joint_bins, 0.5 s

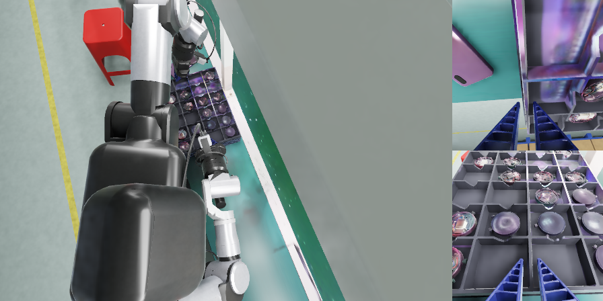R joints -55 -3 82 -90 129 -36 73, 106 301 85, -22 80 -56, 95 31 6, 19. L joints -11 110 -85 -81 144 44 127, -38 598 89, -30 -13 -95, 30 -95 3, 19. Camera 182 20 1007, 0 25 -97, 100 -1 0

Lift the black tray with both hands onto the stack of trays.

122 114 117 97 129 110 140 48 129 148 125 118 140 135 141 48
